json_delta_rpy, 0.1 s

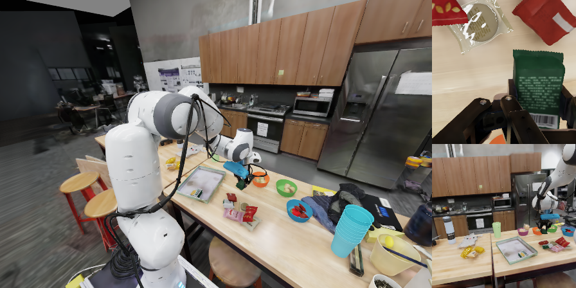R 509 -90 103, 2 1 -100, 25 97 1, 40. Camera -127 -335 701, 75 49 -44, 52 -85 -5

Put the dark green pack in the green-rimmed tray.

{"arm": {"position": {"x": 0.3, "y": 0.1, "z": -0.8}, "grip": 0.01}}
